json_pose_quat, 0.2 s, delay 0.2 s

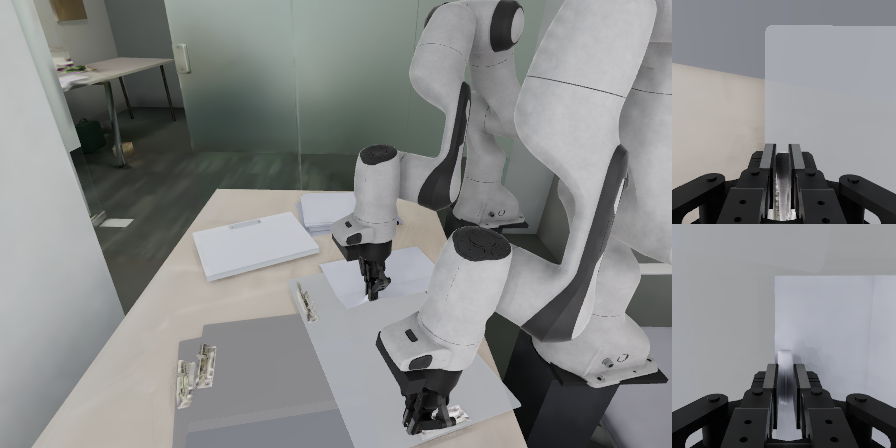R 399 157 57, -1 0 -100, 30 -95 0, 9. L 369 470 54, 16 5 -99, 30 -95 0, 8. Camera 508 851 636, -3 -86 -50, -100 4 0
{"right": {"position": [0.399, 0.157, 0.057], "rotation": [0.001, -0.988, -0.154, 0.006], "gripper": 0.009}, "left": {"position": [0.369, 0.470, 0.054], "rotation": [0.014, -0.985, -0.152, -0.085], "gripper": 0.008}}

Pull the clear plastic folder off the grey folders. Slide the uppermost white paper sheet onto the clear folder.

{"right": {"position": [0.412, 0.195, 0.041], "rotation": [-0.001, -0.988, -0.153, 0.005], "gripper": 0.000}, "left": {"gripper": 0.000}}
